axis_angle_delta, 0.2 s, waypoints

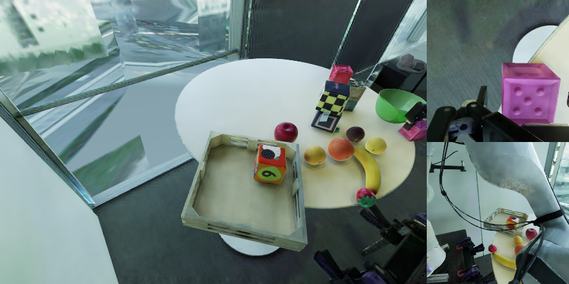R 371 -440 38, -1 0 -100, 46 89 0, 88. Camera 315 448 518, 58 -38 -72, -55 -84 0

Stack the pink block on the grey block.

position: 0.0 0.0 0.1; rotation: 0.04 0.33 -0.94 0.1; gripper: 8.3
